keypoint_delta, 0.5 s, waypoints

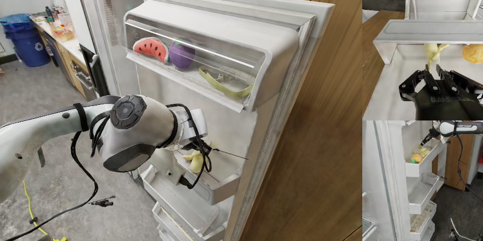R 50 491 446, 45 77 44, -71 1 71, 30. Camera 915, -2 65 76, 100 3 0

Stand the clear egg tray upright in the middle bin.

R455465474497503492507503489
